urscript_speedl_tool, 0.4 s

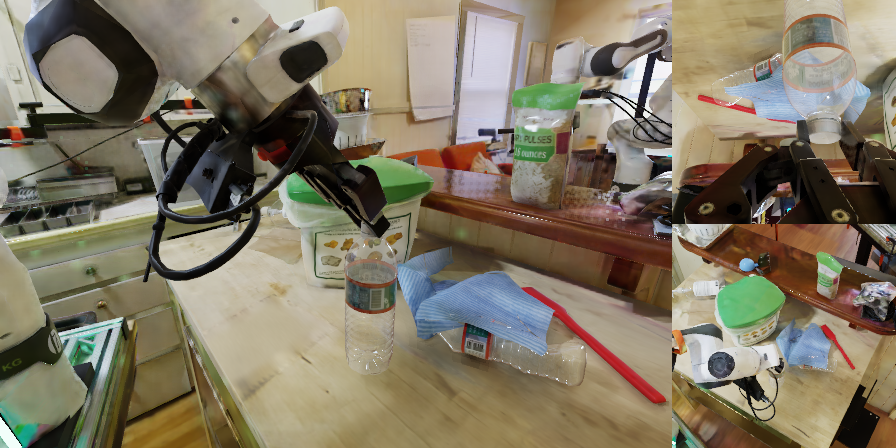R 34 125 361, 54 78 31, -50 0 87, 27. Camera 347, -1 33 94, 100 4 0

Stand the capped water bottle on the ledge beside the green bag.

speedl(in_tool([-0.001, 0.001, -0.003, 0.00, 0.00, 0.00]), a=5)
rq_move(255)
